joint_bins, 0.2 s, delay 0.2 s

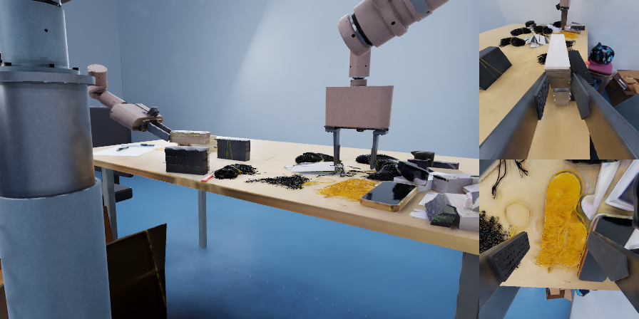R joints -43 69 70 -65 30 103 5, 549 -387 69, 6 1 -100, 6 -100 0, 80. L joints -99 -102 78 -103 -52 98 73, 435 169 106, 23 -87 -42, -97 -26 0, 31. Camera -251 -643 216, 78 60 -18, 61 -79 0

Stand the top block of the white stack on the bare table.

128 128 128 128 128 128 128 251 127 146 118 131 109 134 129 65
